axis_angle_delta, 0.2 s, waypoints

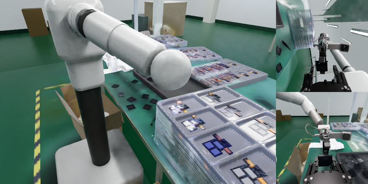R 264 9 231, -3 99 -17, 100 3 -1, 39. L 271 43 232, 1 -100 8, 0 8 100, 55. Camera -110 -780 545, 38 76 -52, 89 -45 -1

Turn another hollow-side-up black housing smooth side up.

right position: 0.4 -2.1 -1.2; rotation: -0.98 -0.18 0.12 13.5; gripper: 2.9
left position: 0.8 2.6 -0.2; rotation: 0.72 0.68 0.17 0.2; gripper: 5.5
